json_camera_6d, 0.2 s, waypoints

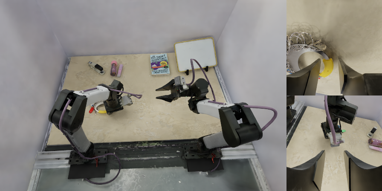R 77 -10 766, -100 1 -6, -3 -96 29, 36. L -212 95 951, -3 42 91, 37 85 -38, 33. Camera 879, -1 -52 -86
{"right": {"position": [0.077, -0.010, 0.766], "rotation": [0.052, -0.288, -0.956, -0.028, -0.958, 0.287], "gripper": 0.036}, "left": {"position": [-0.212, 0.095, 0.951], "rotation": [0.930, -0.319, 0.184, 0.366, 0.849, -0.381], "gripper": 0.033}}

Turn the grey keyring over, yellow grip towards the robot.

{"right": {"position": [0.077, -0.010, 0.766], "rotation": [0.052, -0.289, -0.956, -0.028, -0.957, 0.287], "gripper": 0.036}, "left": {"position": [-0.211, 0.090, 0.947], "rotation": [0.930, -0.319, 0.183, 0.366, 0.849, -0.381], "gripper": 0.034}}
